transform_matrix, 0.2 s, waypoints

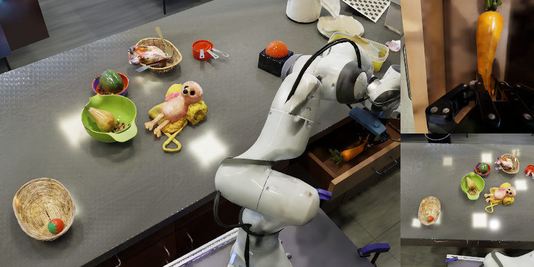R 158 -632 -98, -1 12 -99, 100 4 0, 18. Camera -443 454 1118, 58 -35 -73, -52 -85 0
matrix: -0.044 0.999 -0.008 0.158 0.992 0.044 0.121 -0.632 0.122 -0.003 -0.993 -0.098; gripper: 0.018

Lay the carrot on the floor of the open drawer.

matrix: -0.046 0.999 -0.008 0.159 0.991 0.047 0.128 -0.629 0.128 -0.002 -0.992 -0.098; gripper: 0.000
